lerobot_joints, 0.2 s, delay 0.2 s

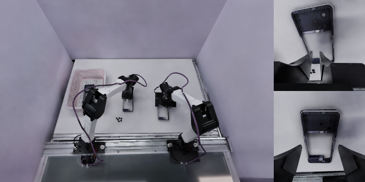R joints 20 90 55 -41 6 24, 267 -210 43, 26 -2 -97, -7 -100 0, 91. L joints -37 121 95 -55 -7 -27, 330 59 41, 20 1 -98, -18 -98 -4, 20. Camera -158 5 961, 52 -2 -85, -3 -100 1
{"right_j1.pos": 20.0, "right_j2.pos": 90.0, "right_j3.pos": 55.1, "right_j4.pos": -41.2, "right_j5.pos": 6.2, "right_j6.pos": 23.6, "right_grip.pos": 100, "left_j1.pos": -37.3, "left_j2.pos": 121.1, "left_j3.pos": 95.0, "left_j4.pos": -54.7, "left_j5.pos": -7.2, "left_j6.pos": -26.6, "left_grip.pos": 22}

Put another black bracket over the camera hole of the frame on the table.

{"right_j1.pos": 20.0, "right_j2.pos": 90.0, "right_j3.pos": 55.1, "right_j4.pos": -41.2, "right_j5.pos": 6.2, "right_j6.pos": 23.6, "right_grip.pos": 100, "left_j1.pos": -43.4, "left_j2.pos": 96.7, "left_j3.pos": 65.0, "left_j4.pos": -43.6, "left_j5.pos": 1.1, "left_j6.pos": 5.9, "left_grip.pos": 22}
